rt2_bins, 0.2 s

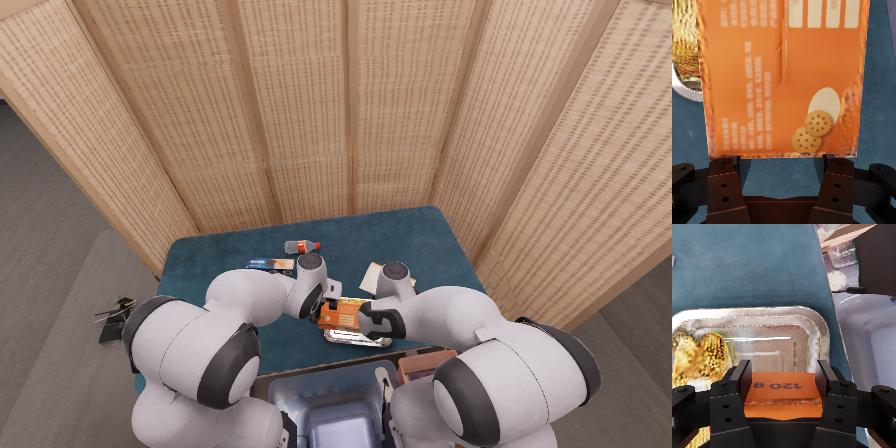R 291 -187 118, -2 0 -100, -98 22 2, 45. L 346 46 117, -2 1 -100, -98 21 2, 44. Camera -121 -10 1131, 66 -3 -75, -8 -100 -3

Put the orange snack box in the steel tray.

0 125 112 109 129 128 132 120 121 113 109 127 129 131 120
